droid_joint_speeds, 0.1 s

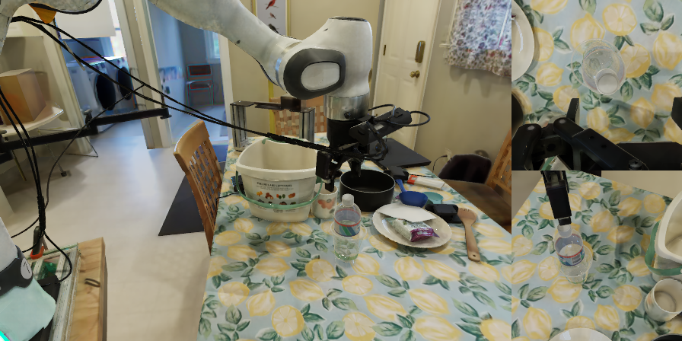R joints 4 32 -9 -96 10 132 -109, 701 -39 263, 9 5 -99, -98 -19 -10, 84. Camera 286 -528 600, 34 84 -43, 91 -40 -6

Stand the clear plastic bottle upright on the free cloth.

[0.00, -0.01, 0.00, -0.01, 0.00, 0.00, 0.01, 0.00]
